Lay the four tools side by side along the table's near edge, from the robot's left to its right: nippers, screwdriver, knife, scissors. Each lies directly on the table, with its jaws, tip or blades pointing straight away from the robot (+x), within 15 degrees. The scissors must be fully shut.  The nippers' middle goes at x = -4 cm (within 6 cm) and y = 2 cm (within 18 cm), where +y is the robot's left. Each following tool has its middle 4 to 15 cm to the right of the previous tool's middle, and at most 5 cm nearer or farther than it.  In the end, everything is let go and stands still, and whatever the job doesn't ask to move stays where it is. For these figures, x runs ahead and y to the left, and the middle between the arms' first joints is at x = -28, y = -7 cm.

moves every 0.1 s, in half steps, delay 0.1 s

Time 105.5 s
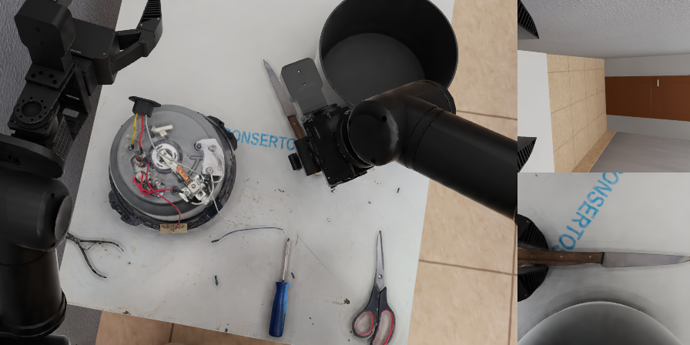C578 R522752309493599515592500540019e579645258 L457683352529527592595501470095e428709230

R500470502
R499460504
R499464504
R499472504
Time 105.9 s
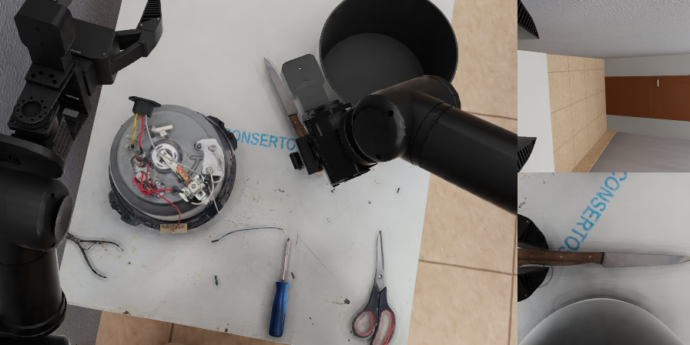C578 R523747308493599514592500540019e580643258 L457683352529527592595501470095e428709230

R500484502
R498492502
R498496502
R498496502
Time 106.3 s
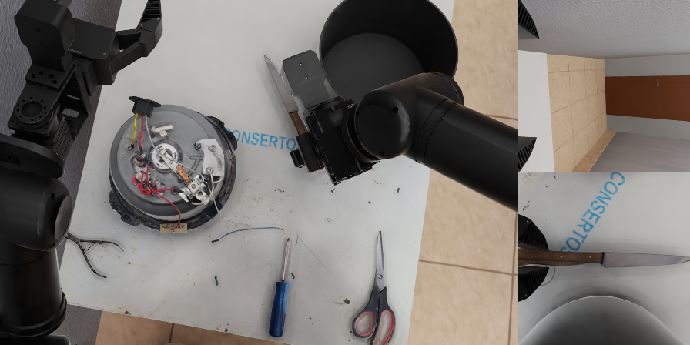C578 R523745309493599515592500540019e581641257 L457683352529527592595501470095e428709230

R498496502
R498496502
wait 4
R501500494500502500490
R501500485500504500490
R502500467498508500490
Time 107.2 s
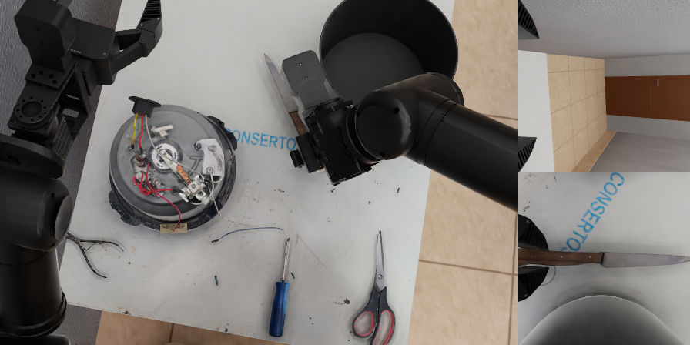C578 R523744308494599515592500539019e582641257 L457683352529527592595501470095e428709230

R503500451498512500490
R504502436498514500490
R502502426498514500490
R501504422498514500490
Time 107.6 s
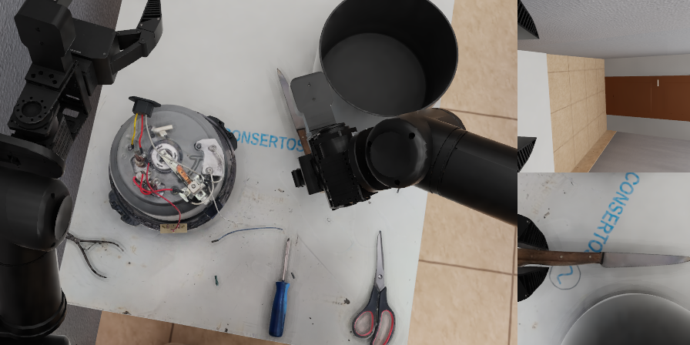C578 R524743299496599516595499530019e589643253 L457683352529527592595501470095e428709230

R501504422498514502490e546532463
R503504422498514502490e543536461
R501504420496516503490
R499502423498514500490
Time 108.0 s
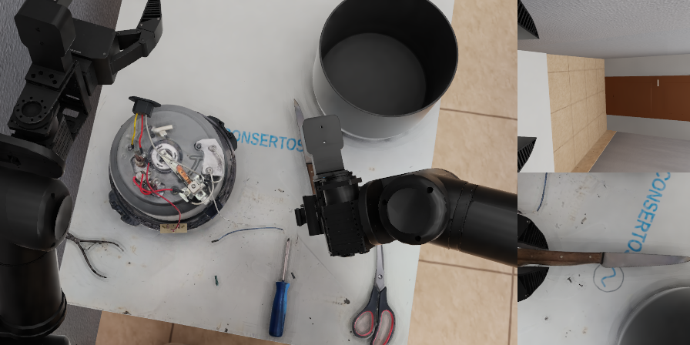C578 R526743284498599516598499519019e598648246 L457683352529527592595501470095e428709230

R501504422498514500490
R501506420498514502490
R503506420498516502490e527536460
R503504420498516500490e525536460
